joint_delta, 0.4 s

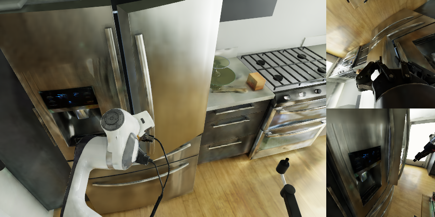R joints -19 -64 2 -147 -1 114 11, 323 -101 613, 47 -22 -85, 47 88 3, 51. Camera -268 -109 1322, 73 -11 -68, -17 -99 -2

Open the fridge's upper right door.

R351473687474427700718495
